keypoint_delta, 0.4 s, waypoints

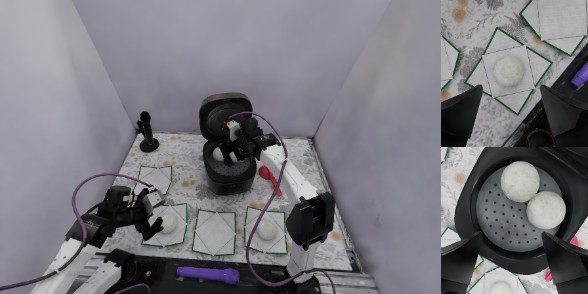R 59 630 499, -46 73 51, 75 2 66, 91. L -240 698 256, 57 71 42, 57 3 -82, 91. Camera 850, 0 75 66, 100 -1 0

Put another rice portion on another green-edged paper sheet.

R456534586477481478454474512 L501500498505496498496501503
